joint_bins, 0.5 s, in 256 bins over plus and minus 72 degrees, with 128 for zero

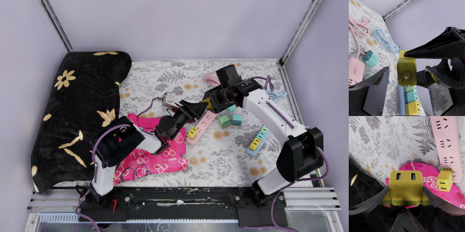R joints 24 90 78 -48 2 86, 346 -113 187, 48 18 -86, -75 -43 -51, 41. L joints -50 113 45 76 -14 -60, 340 -83 183, 80 -58 14, -39 -33 86, 55. Camera -178 19 964, 51 1 -86, 0 -100 -1

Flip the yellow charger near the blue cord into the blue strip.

128 128 128 128 128 128 171 128 128 128 128 128 128 35
